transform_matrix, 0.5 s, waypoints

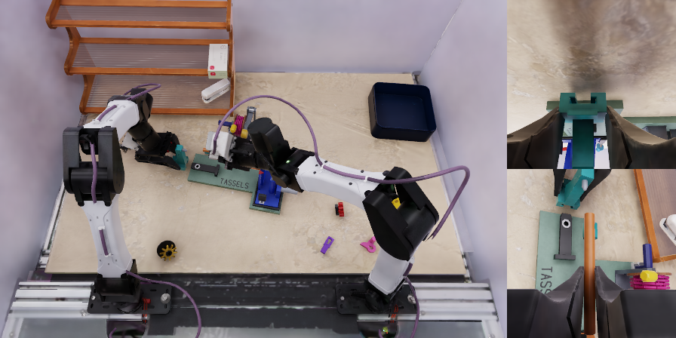R 340 79 152, 39 81 -45, 88 -17 44, 10. L 388 228 31, -4 -26 -96, 98 -21 1, 40. Camera -154 12 966, 48 -1 -88, 0 -100 1
right matrix: -0.279 0.880 0.386 0.340 0.565 -0.175 0.807 0.079 0.777 0.442 -0.448 0.152; gripper: 0.010
left matrix: 0.203 0.978 -0.042 0.388 0.943 -0.206 -0.261 0.228 -0.264 0.013 -0.965 0.031; gripper: 0.040

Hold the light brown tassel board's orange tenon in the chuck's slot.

right matrix: -0.275 0.881 0.384 0.340 0.568 -0.173 0.805 0.078 0.776 0.440 -0.453 0.151; gripper: 0.000
left matrix: 0.196 0.979 -0.048 0.384 0.942 -0.202 -0.269 0.220 -0.273 0.008 -0.962 0.031; gripper: 0.000
